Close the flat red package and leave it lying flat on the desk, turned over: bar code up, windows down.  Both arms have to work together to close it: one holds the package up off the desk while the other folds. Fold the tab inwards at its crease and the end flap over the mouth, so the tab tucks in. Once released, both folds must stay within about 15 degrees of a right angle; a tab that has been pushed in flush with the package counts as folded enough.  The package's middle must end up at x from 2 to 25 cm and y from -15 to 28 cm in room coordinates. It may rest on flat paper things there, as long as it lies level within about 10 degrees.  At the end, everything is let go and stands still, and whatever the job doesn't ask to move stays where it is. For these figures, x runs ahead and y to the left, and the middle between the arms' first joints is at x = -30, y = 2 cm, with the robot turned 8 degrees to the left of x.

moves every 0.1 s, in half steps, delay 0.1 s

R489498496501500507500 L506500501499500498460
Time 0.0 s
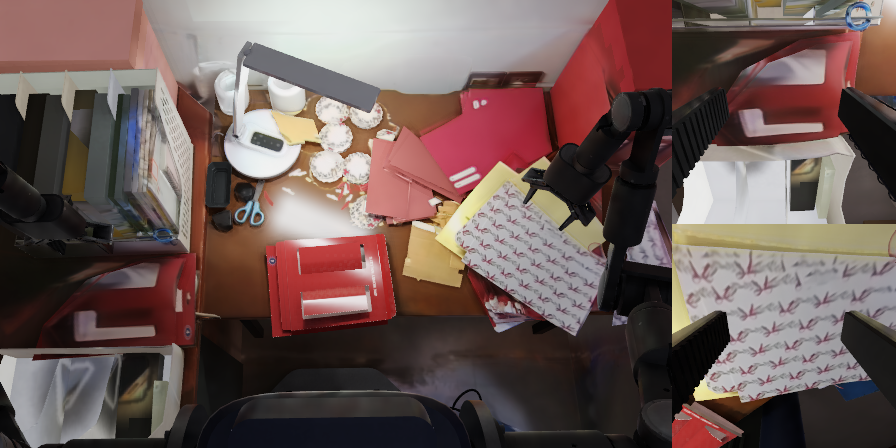C571 R600770349498600492574496433075e619745306 L391748323502600499600498503075e350727298

R475494495503500516500 L510496502500502497460
R471494493504502517500 L511496501502502496464e482484497
R471494493503500516500e505508491 L513496503501502494484e475480495
R476496496503500513500e514504491 L503494503
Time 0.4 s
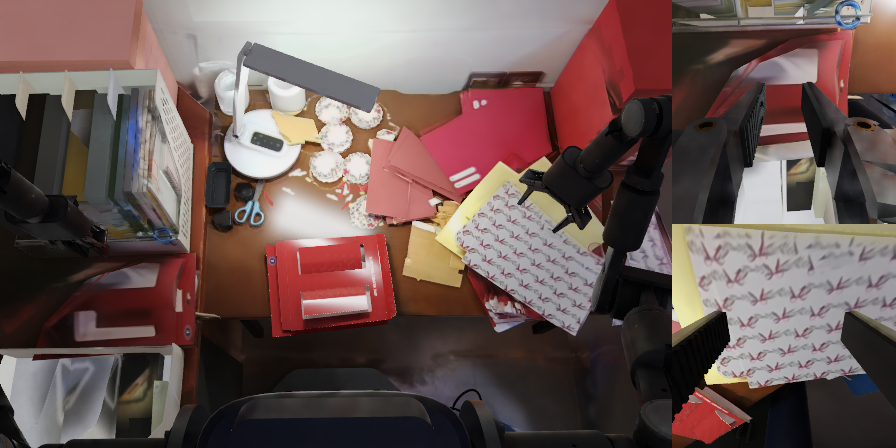C571 R595769348488599494574505433075e618747305 L394748323504600499600496501026e350726298

R482496494503500513500 L507494502
R475496492503500516500 L513494503500502497500
R472494494503502516500 L513496503501504494500e483484495
R469494494502500519500e505510488 L513496503501502494500e479482494
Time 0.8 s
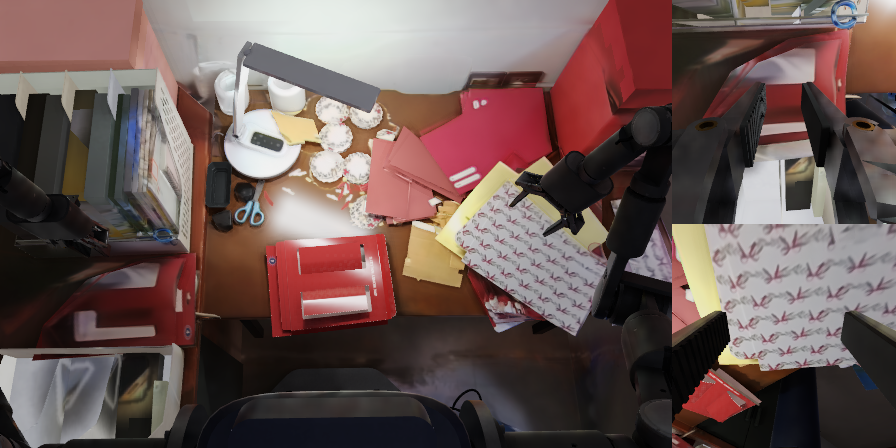C571 R590768346478597496573514433075e618749303 L396748323505600499600495500026e348725298

R475496495503500516500e518506488 L504494502
R484498493502502512500 L507494502500502497500
R477494493501500514500 L511494501
R474494493504500517500 L511496501501502494500
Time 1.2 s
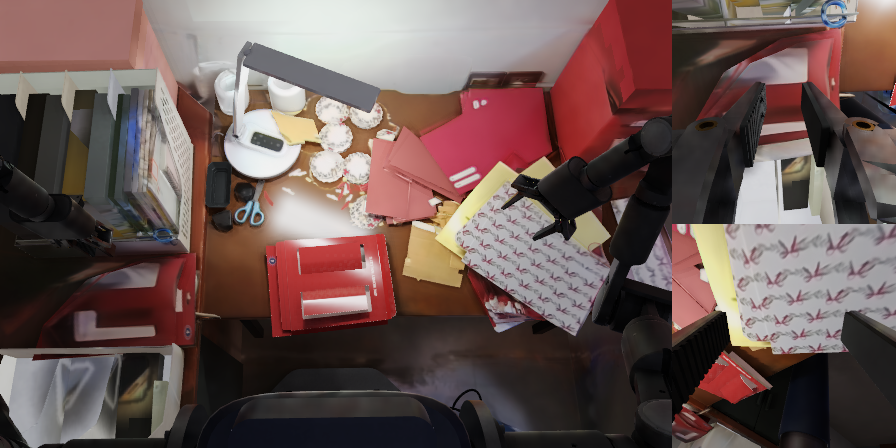C571 R586767344468595497571521433075e619751300 L397748323507600499600493500026e346723298

R471494493504502517500e506514482 L513496503501502494500e487488497
R477496493501502514500e517510483 L510496502e489486499
R485498491500502513500 L507494502500502497500
R478498489498504517500 L513494503
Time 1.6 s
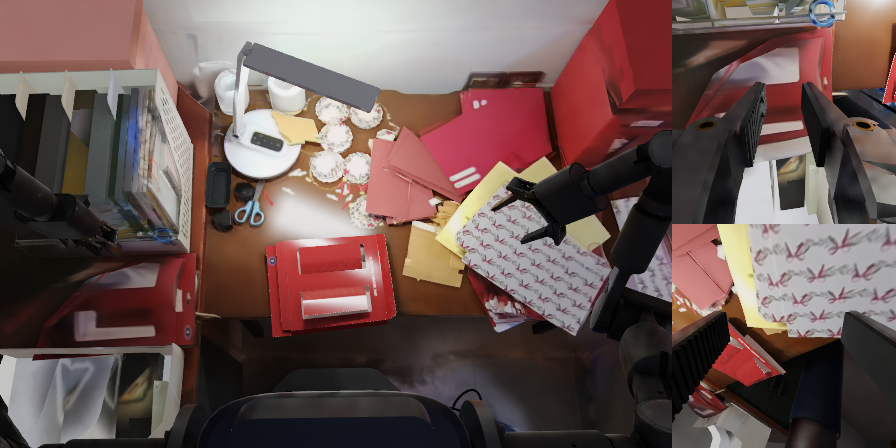C571 R580766343457590499568531433075e619754297 L399748323509600499600491498026e345722298

R473498489500504518500 L513494503502502496500
R471496487500506518500e501520476 L513494503501502494500
R484498493499504511500e515510480 L510494502
R491504489496504511500 L510496502500502497500
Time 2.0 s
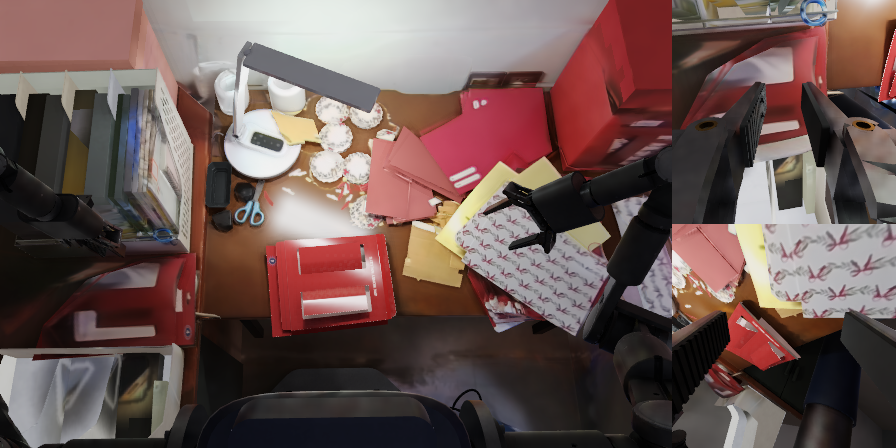C571 R574765340445584500560539431075e617758293 L401748323511599498599489497026e346722298

R482500484495508517500 L513496503499504496500
R479500484494508518500 L515494503501502494500
R481502487494506515500e497518474 L514494501e496494501
R483502486493508516500e499520470 L514496501499502496500e498494501
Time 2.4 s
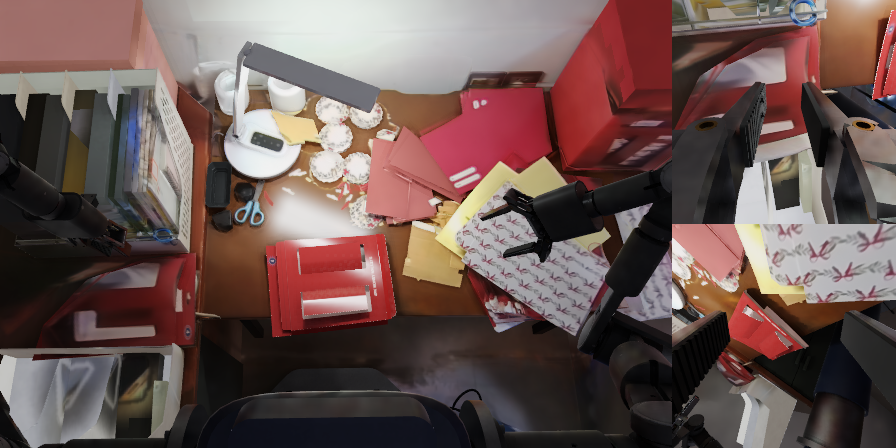C571 R571765336437577499553542427075e616762288 L404748323514599498599486496026e347723298

R485506479491510518500 L514494504501504494500
R482504478491512518500 L515494503501504494500
R487504487495508512500 L511494501
R489504486493508514500 L513494503500502497500
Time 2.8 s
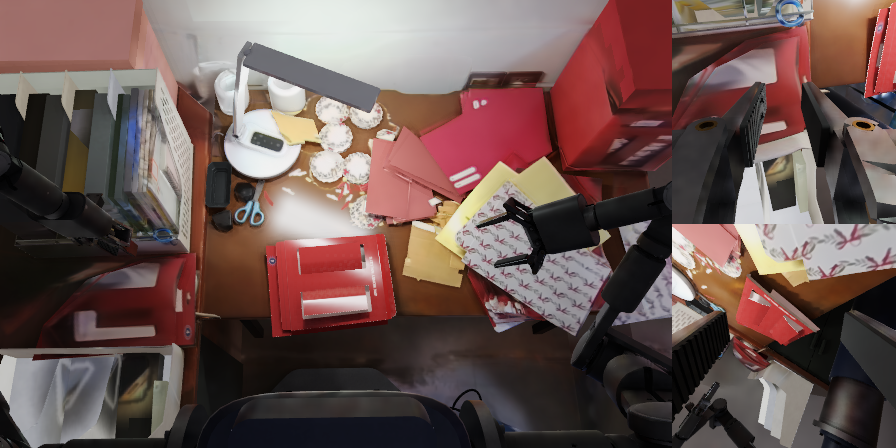C571 R568766332428570499543543420075e614766282 L407748323516599498598484494026e347723299

R486504480488512517500 L517496502501502494500
R485506479488514517500e491522458 L520494502501504494500
R490504488493508511500e507512468 L510494502
R493506485492508509500 L510494502501502494500
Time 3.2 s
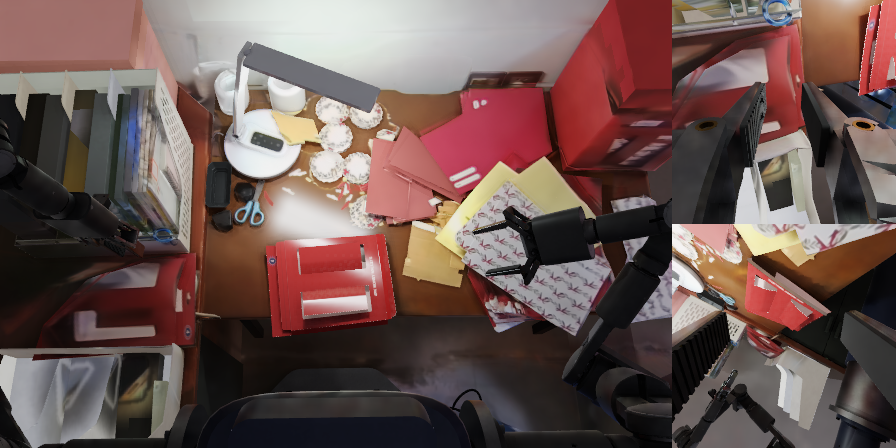C571 R564766329421561500532541415075e611770276 L409748323518598497598482492026e348723299

R488504482489512514500 L515494503501502494500
R485506479488514517500 L517496502501502494500
R490504485495508509500 L513496503
R490504485495510509500 L511494501499502496500e515508506
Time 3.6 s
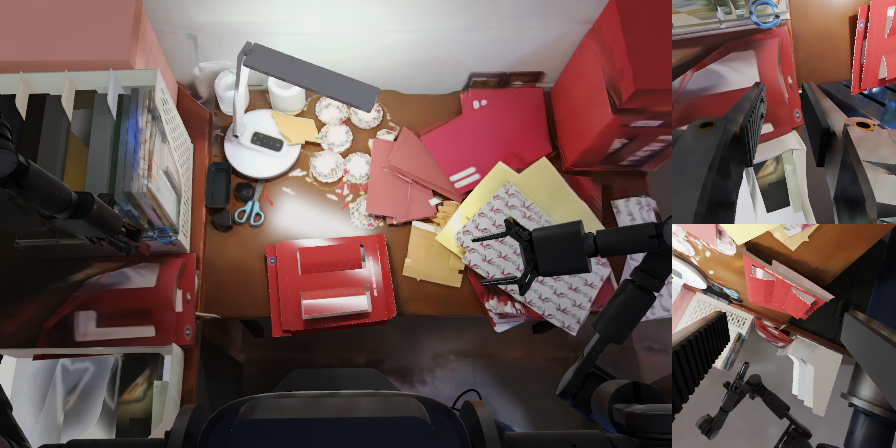C571 R563768324415553501522536410075e608773268 L412748323521598497597479491026e349724300

R488504482491514515500 L517494502e516510507
R484504477488516517500 L520494502501504494500
R489502486492510509500 L511494504
R488502489492510509500 L511496501501502494500
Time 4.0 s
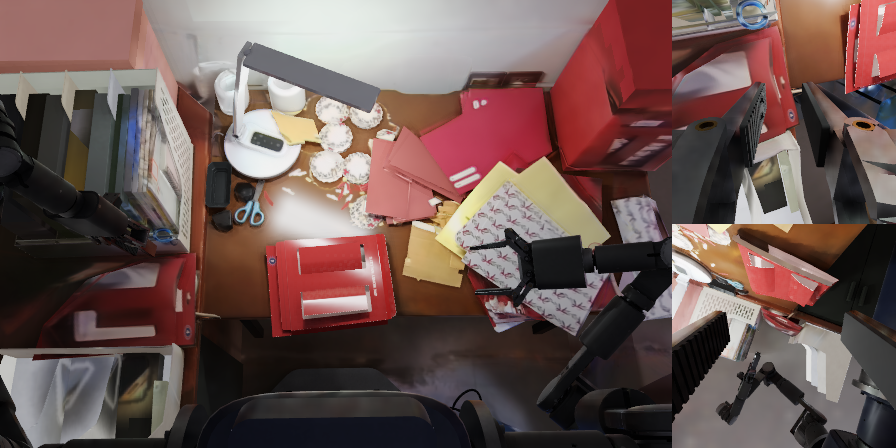C571 R561768321411545503512532406075e599775263 L415747323523597496597477489026e351725301

R486502483490514513500 L517494502501502494500
R482504478487516516500 L517494502501502494500
R488500489492512509500 L510494502
R490500490492510509500 L510496502499502496500
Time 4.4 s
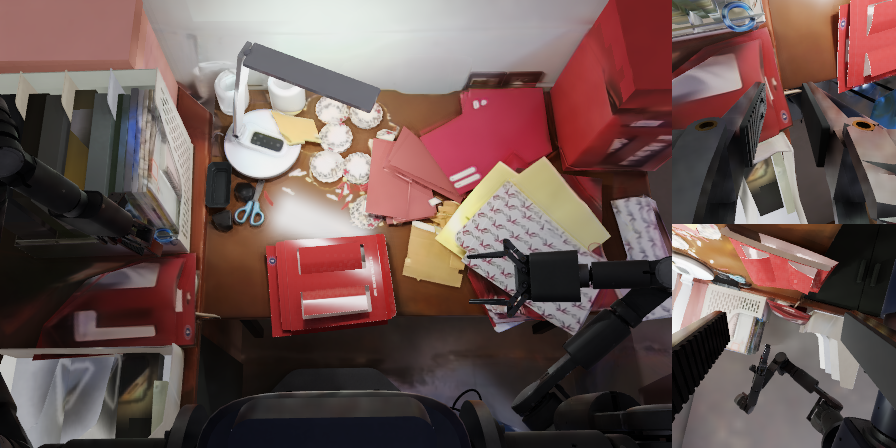C571 R558769317407537506504525403075e590776261 L418747323526597496596474488026e352726301

R488504482486512511500 L517494502499504496500e518508506
R485504479483514514500 L520494502501504494500e519510508
R484504480483514514500 L521494504499504493500
R484506480483514514500e463500468 L518494503501502494500
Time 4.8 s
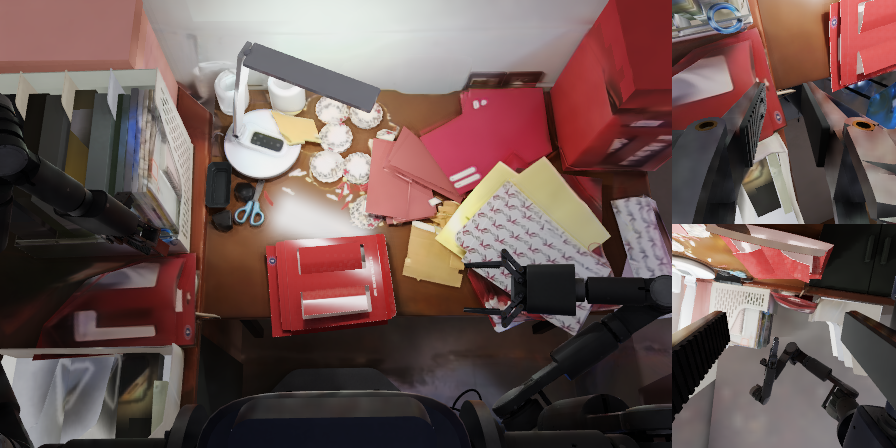C571 R556770313405530509496515401075e581775259 L421747323528596495595472486026e354727301

R486506480483512514500e474502459 L517494502501502494500
R487508477480512514500 L518494500501504494500
R487510477480510514500 L520494502501504494500
R486508480482510512500e494506445 L517492502501502494500
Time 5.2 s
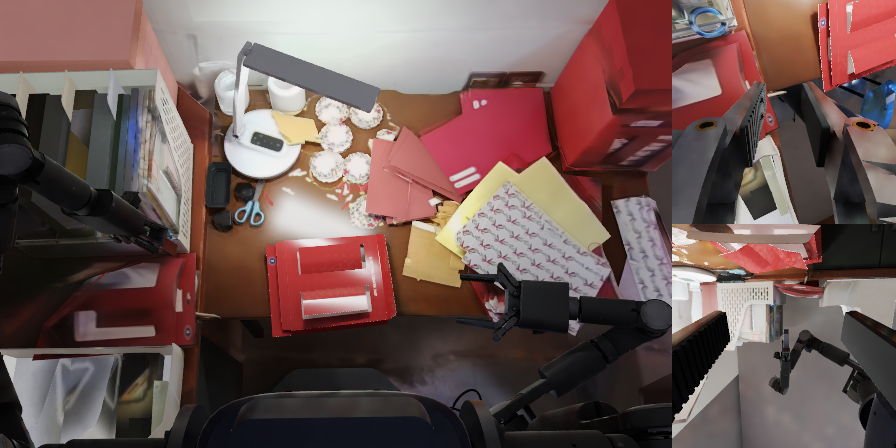C571 R554772309403522514486500401075e574775253 L424747324531595494594469484026e356728302

R488508479479510512500e502508436 L517492502501502494500
R489514470476506512500 L520492502501504494500
R489510478480508511500 L517494502499504496500
R488508482482508512500e497500446 L517494502499502496500
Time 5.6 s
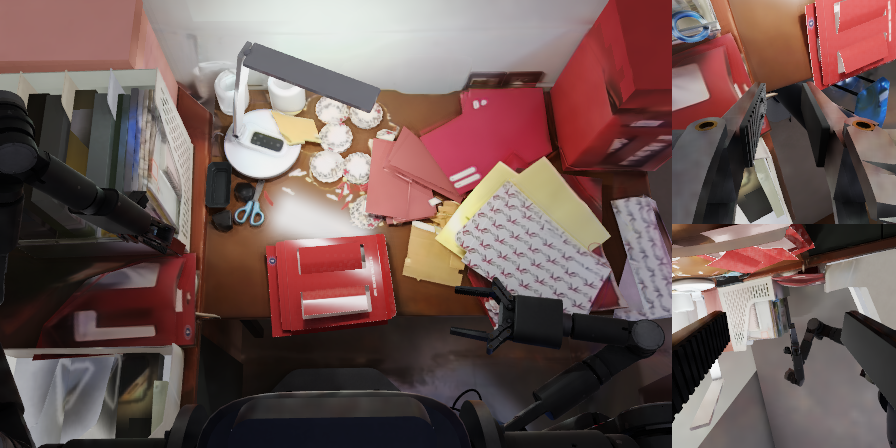C571 R551774303403516517480481404075e571776242 L428747324534594493592465482026e358729303

R488510482477508513500e504500435 L520492502501502494500e519510505
R490514475478506511500 L518492500501502494500e519510505
R489510478479508509500 L520492499499504493500
R488510479478508511500e497494443 L520492502501504494500
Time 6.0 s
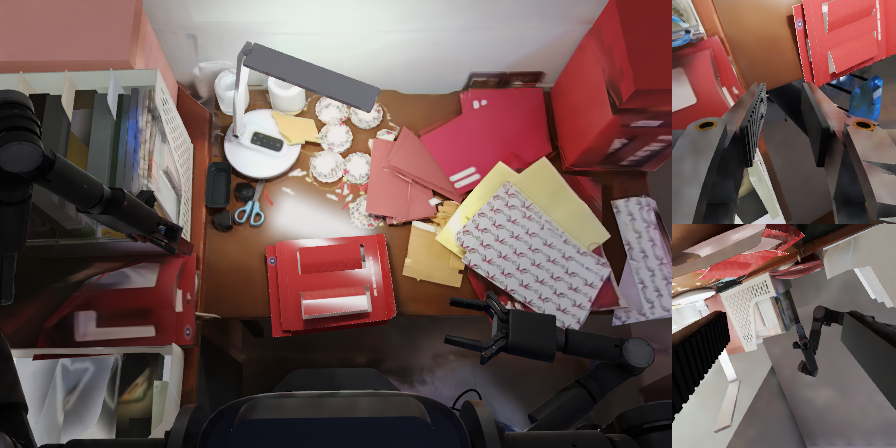C571 R548775299403510520478464409075e570775232 L432746324537593493591462480026e361731304

R490508482480508511500e508496437 L517490502
R490514475479506512500 L517490502499502496500
R488512476477506513500 L518490500499502493500
R490508482480508511500e496488451 L516492500
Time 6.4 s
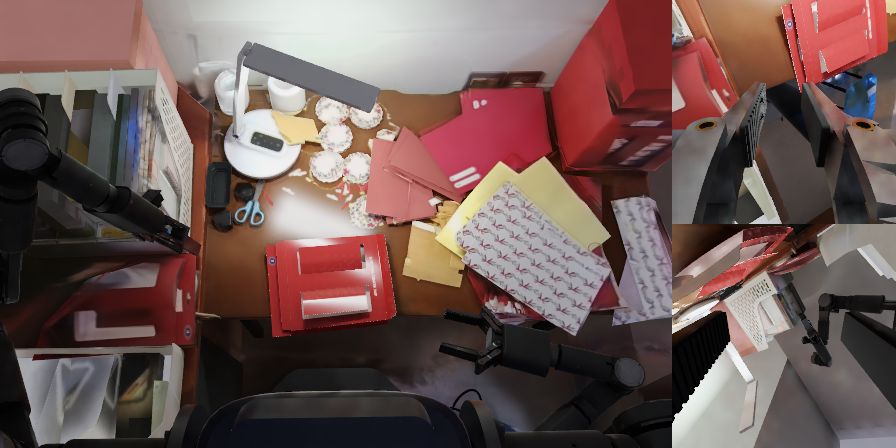C571 R546777295403505524477448418075e569774221 L436745324539592492589460479026e363731304

R490510482478508511500e502486439 L516492500500502497500
R487514472473506512500 L520488499499502496500
R490512482482508510500 L517488499
R490510485480510511500e496482451 L517488499502502496500
